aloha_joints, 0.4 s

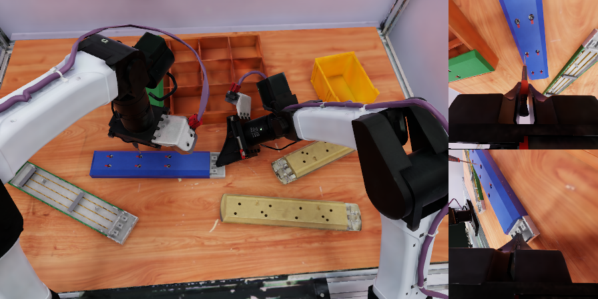R joints 24 123 73 -10 -51 10, 332 -9 23, -3 84 -55, 46 -47 -75, 0. L joints -27 109 92 -71 -3 79, 340 178 116, 5 2 -100, -96 27 -4, 13. Camera 7 -1 697, 46 -2 -89, -1 -100 2
[-0.474, 1.901, 1.608, -1.233, -0.052, 1.372, 0.15, 0.416, 2.145, 1.269, -0.174, -0.885, 0.169, 0.00]

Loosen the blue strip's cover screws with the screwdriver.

[-0.471, 1.897, 1.604, -1.235, -0.045, 1.374, 0.00, 0.414, 2.181, 1.254, -0.194, -0.819, 0.150, 0.00]
